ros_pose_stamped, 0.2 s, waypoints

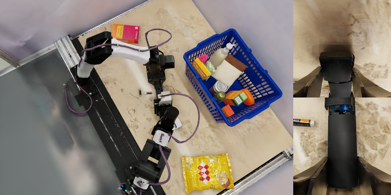R 302 -10 19, 34 81 -48, 92 -39 0, 38. L 339 93 23, 9 -4 -100, 92 -39 9, 37. Camera 104 -206 1184, 12 21 -97, 86 -51 -1
right_pose: {position: {x: 0.3018, y: -0.0101, z: 0.0188}, orientation: {x: -0.717, y: -0.476, z: -0.424, w: 0.282}}
right_gripper: {position: 0.0382}
left_pose: {position: {x: 0.3391, y: 0.0935, z: 0.0234}, orientation: {x: 0.833, y: 0.551, z: 0.026, w: 0.040}}
left_gripper: {position: 0.0374}

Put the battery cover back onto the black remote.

right_pose: {position: {x: 0.3036, y: -0.0114, z: 0.0179}, orientation: {x: -0.721, y: -0.474, z: -0.422, w: 0.279}}
right_gripper: {position: 0.0000}
left_pose: {position: {x: 0.3556, y: 0.0871, z: 0.0303}, orientation: {x: 0.834, y: 0.547, z: 0.041, w: 0.060}}
left_gripper: {position: 0.0000}
